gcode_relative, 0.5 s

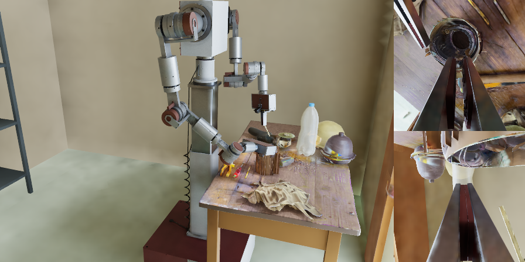R 387 -49 176, 42 87 -25, -90 43 0, 0. L 332 17 278, 12 -13 -98, -73 66 -17, 5. Base. Camera 597 -1788 884, -32 88 -34, 94 34 0

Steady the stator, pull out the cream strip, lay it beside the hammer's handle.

T2 G91 G1 X46.4 Y49.1 Z-61.8 A5.2 B-13.5 C-0.2 S0.0
